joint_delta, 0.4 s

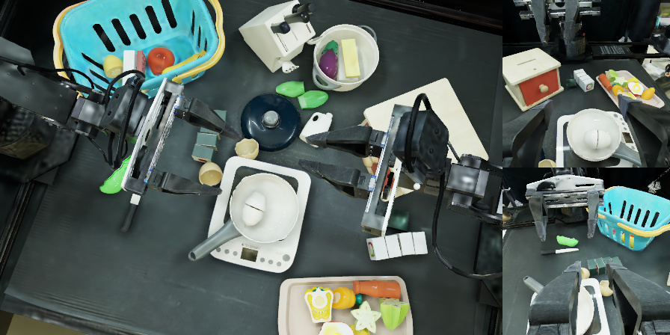R joints -5 -20 46 -2 -11 7, 25 -35 247, 6 96 -29, 99 -8 -9, 23. L joints 0 -18 61 6 -35 -8, -9 72 214, -7 -99 -14, -100 6 6, 69. Camera -105 4 733, 19 6 -98, 26 -97 -1

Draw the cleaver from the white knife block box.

R428555329519771503499 L500500500501500500500
